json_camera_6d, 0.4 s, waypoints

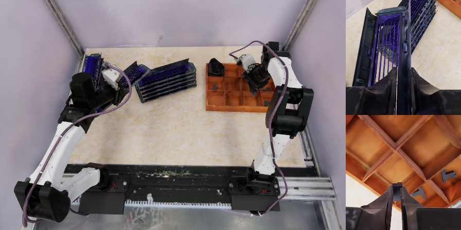R 360 -117 1013, -18 20 96, 74 -62 26, 11. L -182 -104 864, 60 -51 62, 76 61 -24, 18. Camera 956, -6 -48 -88
{"right": {"position": [0.360, -0.117, 1.013], "rotation": [-0.647, -0.762, 0.038, 0.742, -0.617, 0.261], "gripper": 0.011}, "left": {"position": [-0.182, -0.104, 0.864], "rotation": [0.258, -0.614, -0.746, 0.760, 0.606, -0.236], "gripper": 0.018}}

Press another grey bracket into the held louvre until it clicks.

{"right": {"position": [0.204, -0.099, 0.958], "rotation": [-0.381, -0.923, 0.043, 0.917, -0.372, 0.142], "gripper": 0.005}, "left": {"position": [-0.106, -0.041, 0.906], "rotation": [0.288, -0.429, -0.856, 0.370, 0.874, -0.314], "gripper": 0.000}}
